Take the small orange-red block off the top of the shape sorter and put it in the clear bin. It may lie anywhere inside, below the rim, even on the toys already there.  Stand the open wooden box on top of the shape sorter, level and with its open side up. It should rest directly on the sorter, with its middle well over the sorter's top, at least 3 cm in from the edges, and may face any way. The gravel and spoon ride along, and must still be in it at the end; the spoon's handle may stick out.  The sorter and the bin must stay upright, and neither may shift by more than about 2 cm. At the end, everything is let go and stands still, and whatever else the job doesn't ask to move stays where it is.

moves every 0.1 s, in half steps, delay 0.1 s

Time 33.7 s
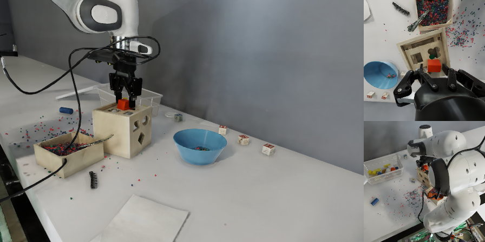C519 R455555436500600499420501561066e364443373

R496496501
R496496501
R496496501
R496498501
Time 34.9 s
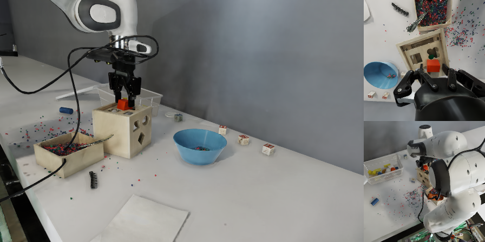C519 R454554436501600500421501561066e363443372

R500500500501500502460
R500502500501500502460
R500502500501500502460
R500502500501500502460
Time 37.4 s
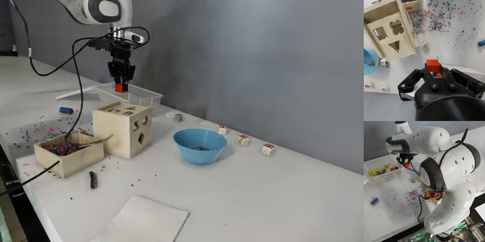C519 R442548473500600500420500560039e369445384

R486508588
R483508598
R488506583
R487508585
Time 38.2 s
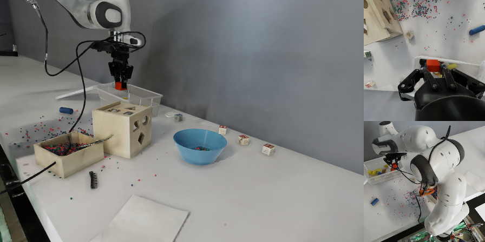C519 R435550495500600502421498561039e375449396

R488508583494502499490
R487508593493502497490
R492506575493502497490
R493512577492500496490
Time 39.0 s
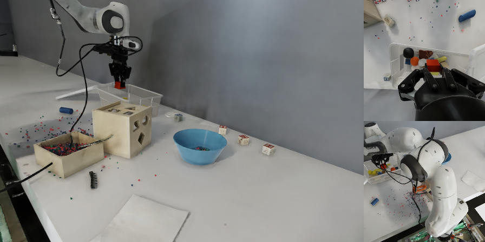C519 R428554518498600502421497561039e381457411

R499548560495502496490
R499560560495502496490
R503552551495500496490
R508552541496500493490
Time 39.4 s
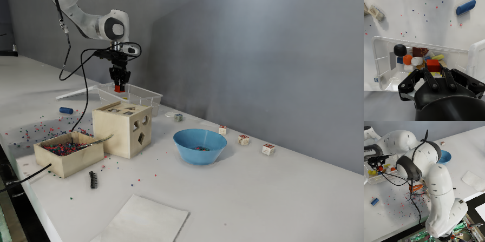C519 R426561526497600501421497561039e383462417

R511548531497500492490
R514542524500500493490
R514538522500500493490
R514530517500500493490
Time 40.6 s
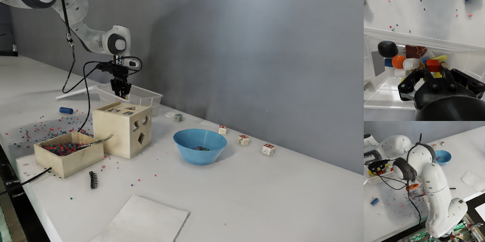C519 R425576530497600500421498561039e386469424

R512500514499500491490
R511500512499500491490
R511500512500500493490
R507502510
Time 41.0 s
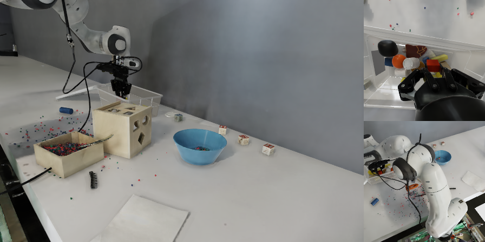C519 R426576530498600499421499561039e386470425

R506502508
R505502504
hold
hold
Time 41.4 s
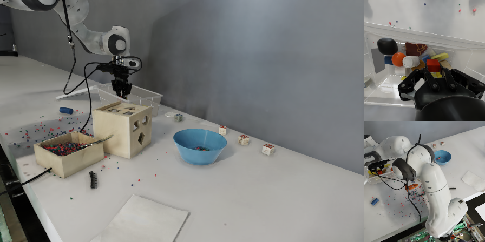C519 R427576531500600500421500561039e386470425

hold
hold
R499498498500500500517
R499498498500500500517
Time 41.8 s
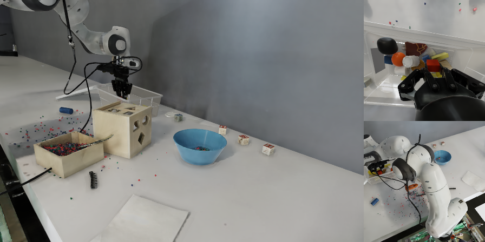C519 R427576531500600500421500561039e386471425

R499498498500500500517
R501498497500500500512
R501474497
R501450497
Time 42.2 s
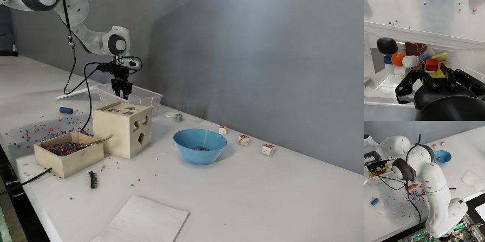C519 R427576532500600500421500561056e386470425

R498408489
R495374477
R487368437
R481374402495500503500
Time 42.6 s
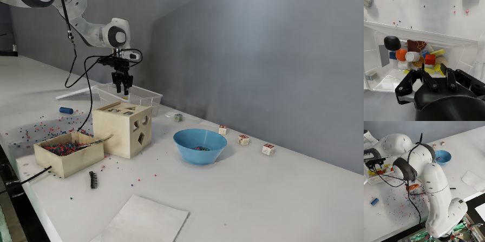C519 R428565533502600501421500561056e385467423

R475418380493498504500
R468458368493496507500
R463488364492494510500
R464500392495494511500
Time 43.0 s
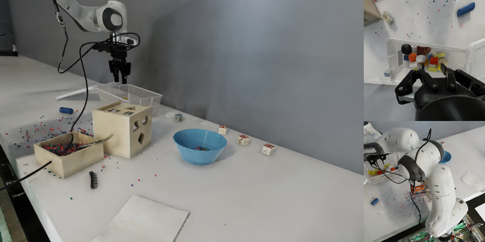C519 R427552518503600499422503562056e380457412

R465504396497494509500
R466502398499494510500
R464502392501494509500
R470500412503494508500
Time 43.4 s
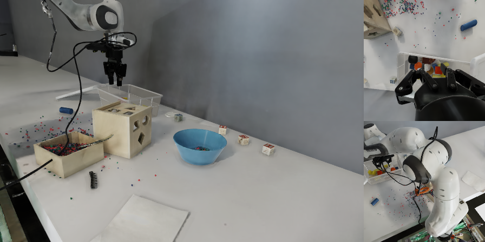C519 R425552507502600495421504561056e377452405

R470498407503494508500
R469498403503494508500
R468500394503494508500
R473500412504494509500
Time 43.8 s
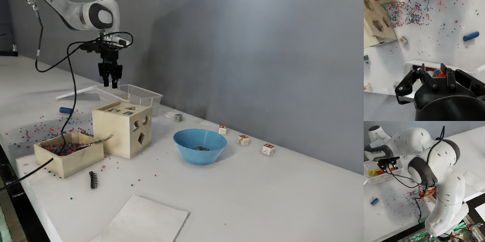C519 R423553495501600494420505560056e373448397

R474498410504496509500
R473498405506496508500
R474500395506496508500
R476500413504496507500
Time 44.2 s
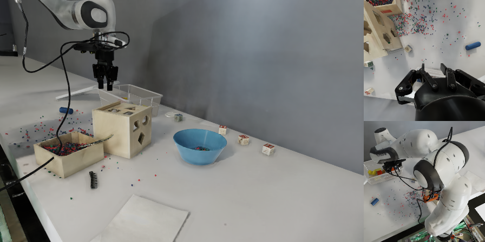C519 R421553482500600492419504559056e367445388

R474500410504496507500
R473500408506494508500
R471502399506494508500
R475502418506496508500
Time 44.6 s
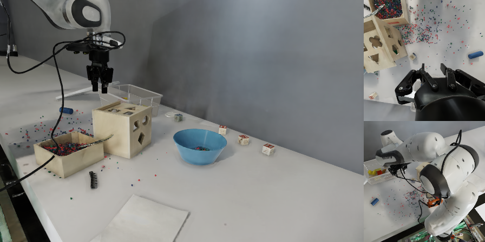C519 R420553471499600490418505557056e363444381

R474502417506496508500
R473504412506496508500
R471508402506496508500
R475506418506496508500
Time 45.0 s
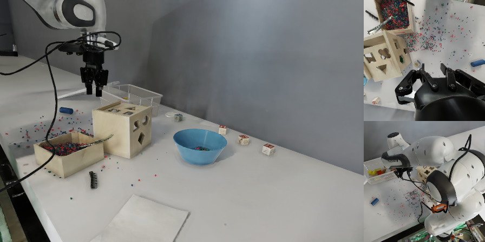C519 R418554459499599489418505557056e358443374

R473508415506496508500
R471510413506494508500
R471512402506494508500
R475510418506496508500
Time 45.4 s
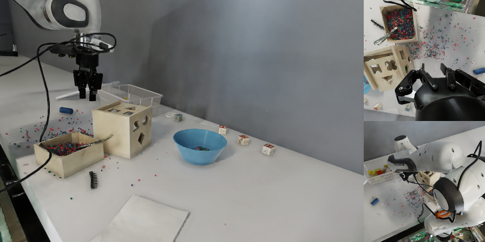C519 R416556448498599488417505556056e352443366

R475510416504496507500
R475512411504494507500
R474518400504494507500
R478514416503494505500
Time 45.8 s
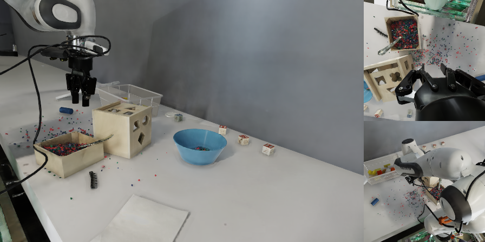C519 R414558435496599488417503555056e346445358

R478514412503494505500
R476516410503492505500
R475518404502492506500
R476516417502492506500
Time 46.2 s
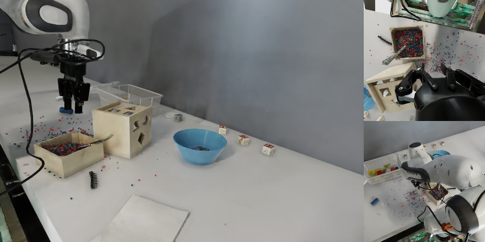C519 R413560425495599488416503555056e341446353

R476512424502494506500
R477510433503494505500
R478510438503494505500
R480510444503494505500
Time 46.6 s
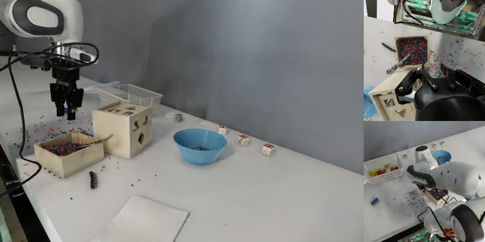C519 R411563415495599487416503554056e335450347

R480508451503494505500
R481506460502496506500
R481506464502496506500
R483506468503496508500
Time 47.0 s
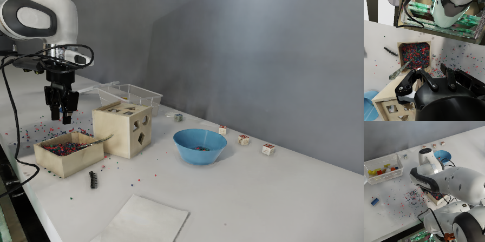C519 R411563410496599487416504554056e332452344

R483506468503494508500
R483506468504494507500
R485504474503494505500
R484504479503496505500
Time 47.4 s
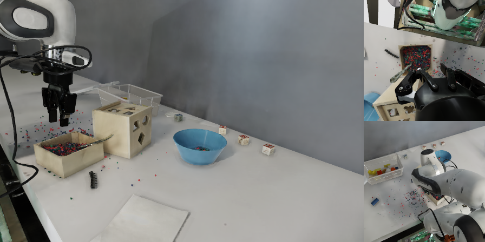C519 R410564408496599487416503554056e330453343

R485502484503496505500
R486502486503496508500
R487502487503496508500
R487502487503496508500
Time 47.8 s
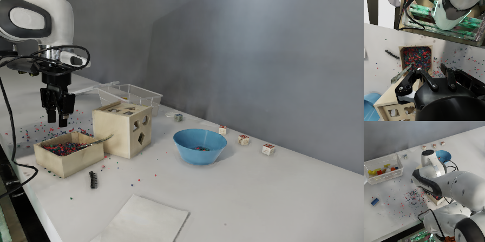C519 R410564407496599487416503553056e328454342

R489502491502496506500
R492502496
R494500499
hold
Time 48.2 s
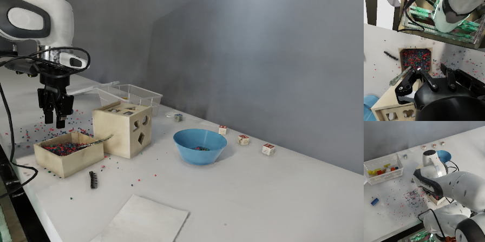C519 R409565405493599487415501552056e328454341

hold
hold
hold
hold
R498526504501500502472
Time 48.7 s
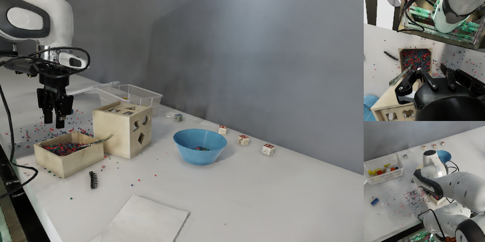C519 R408564405493599487414501552056e328454341

R498544504501500502472
R500558507502500499475
R503550508502500499484
R506546508502500499494
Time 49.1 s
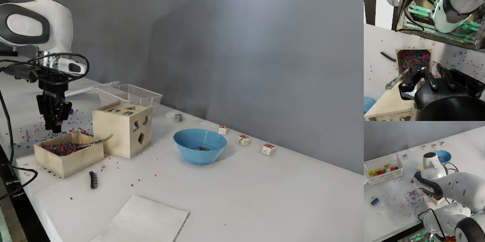C519 R407569405493599487414500551031e329454342

R510540508
R510538508
R512536507
R511530505
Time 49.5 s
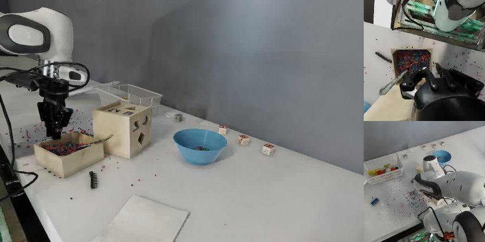C519 R407574405492599488414500551028e332452344

R511528505
R512526504
R512526504
R512526504
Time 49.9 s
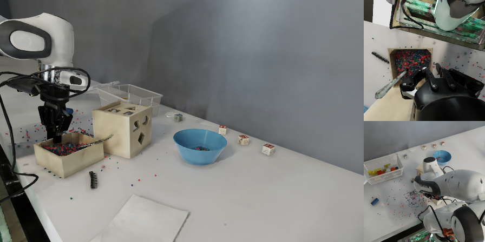C519 R407577405492599488414499551028e334450346

R511520502
R511516502
R511512502
R512510504
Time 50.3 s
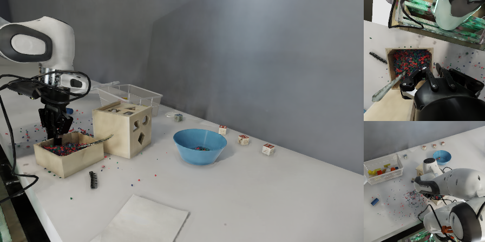C519 R407579405492599488414499551028e335449347

R512508504
R511508502
R510508501
R506506498
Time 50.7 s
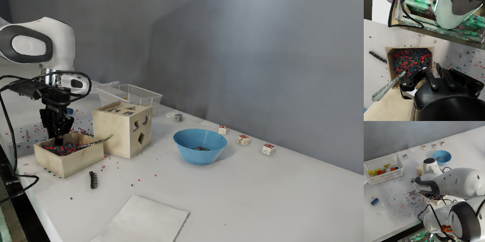C519 R407579406492599489414499551028e336449348

R504504499
hold
hold
hold
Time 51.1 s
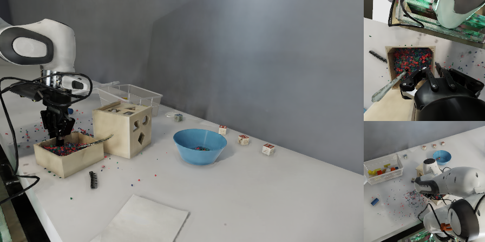C519 R408580406493599488414500551028e337448349

hold
hold
R500498500500502500472
R500498500500500500472
R500498500500500500474
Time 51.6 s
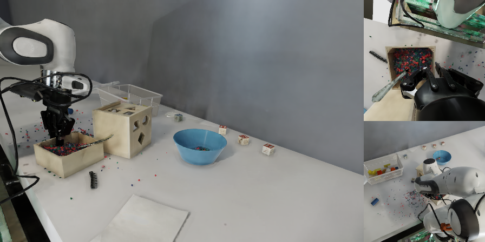C519 R408580406493599488414500551021e337448349

R500498500500500500484
R500498500500500500494
R498498501500500500495
R498498501500500500495
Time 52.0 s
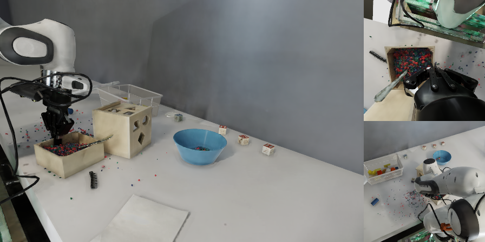C519 R408580406493599488414500551005e337448349

R498498501500500500495
R498484501
R498470501
R498440501
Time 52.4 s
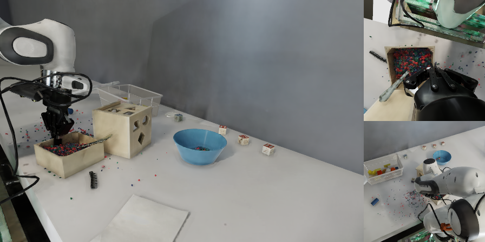C519 R408580406493599488414500551005e336449349

R499412503
R501374504
R500346507
R497328509
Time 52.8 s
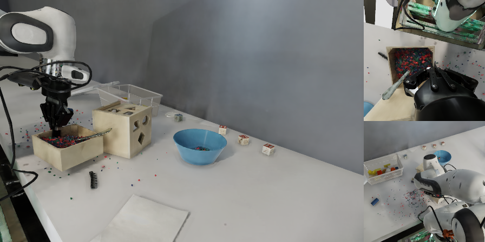C519 R409570404492599487415501552005e331452344

R492322513
R495326522504498499495
R500332533504500502495
R519378554502504503495
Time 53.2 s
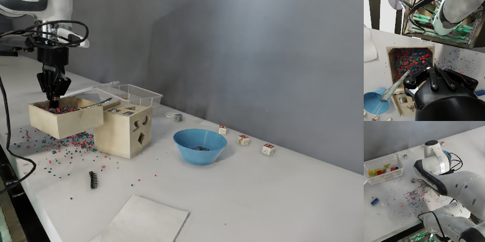C519 R411547404495599487416502554005e324458337

R537422571501508504495
R550460582500510507495
R539482573497508509495
R549490581498508508495
